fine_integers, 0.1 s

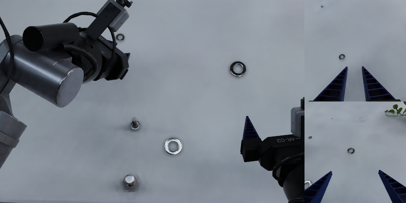R 346 -215 126, 81 14 -57, 15 -99 -2, 103. L 497 79 63, 49 -39 -78, -62 -78 0, 34. Camera 144 6 893, 28 1 -96, 3 -100 0
34553,-21489,12595,-26991,-1860,-14134,10340,49700,7931,6328,26113,-9168,9294,3356

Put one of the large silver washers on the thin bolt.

34553,-21489,12595,-26991,-1860,-14134,10340,51981,8435,5408,26415,-8627,9393,3384
